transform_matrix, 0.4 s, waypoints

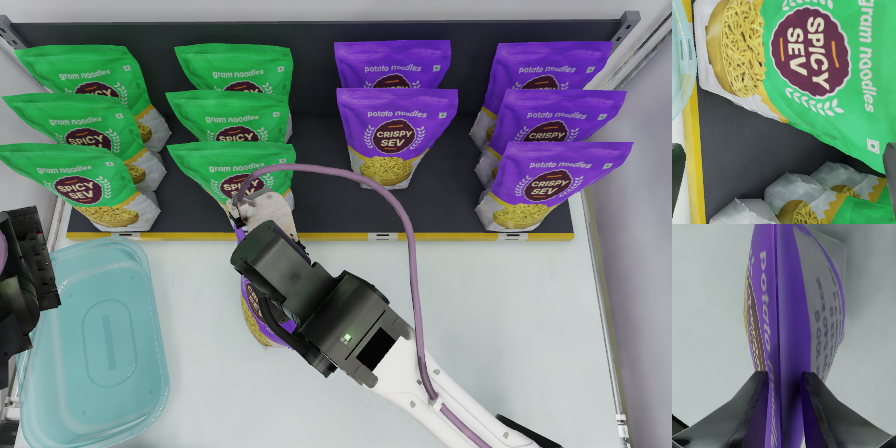R 296 79 279, 40 47 -79, 54 -82 -22, 14. L 338 398 330, 50 62 -61, 77 1 64, 85. Camera 181 -22 902, 32 2 -95, 2 -100 -1
right matrix: 0.743 0.537 0.400 0.296 0.334 -0.815 0.473 0.079 0.580 -0.217 -0.785 0.279; gripper: 0.014
left matrix: -0.402 0.765 0.502 0.338 0.788 0.010 0.616 0.398 0.466 0.644 -0.607 0.330; gripper: 0.085

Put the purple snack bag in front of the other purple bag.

right matrix: 0.723 0.543 0.427 0.300 0.299 -0.803 0.515 0.089 0.623 -0.244 -0.743 0.295; gripper: 0.000
left matrix: -0.407 0.767 0.497 0.338 0.783 0.013 0.622 0.397 0.470 0.642 -0.606 0.329
